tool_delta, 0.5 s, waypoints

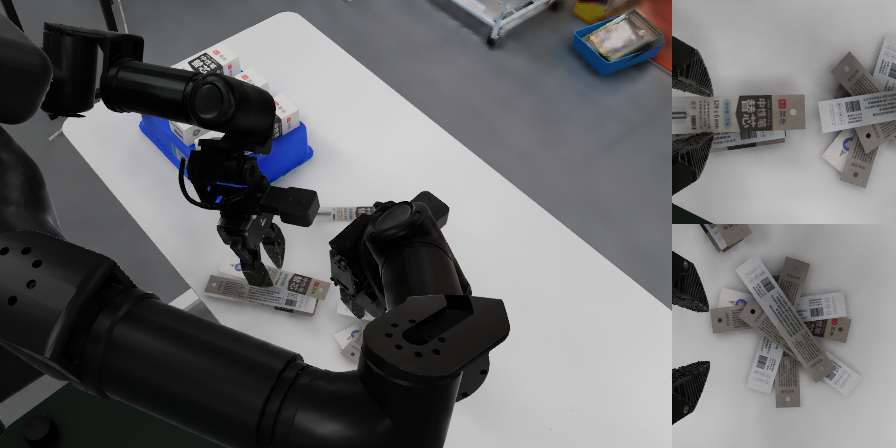R 60 951 520, 7 100 7, 69 0 -72, 46. L -99 1014 652, 22 97 -7, -34 1 -94, 34. Camera 1064, 0 80 60, 100 -1 0

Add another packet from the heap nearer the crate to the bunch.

R500500500500500500501 L480522519502497487494
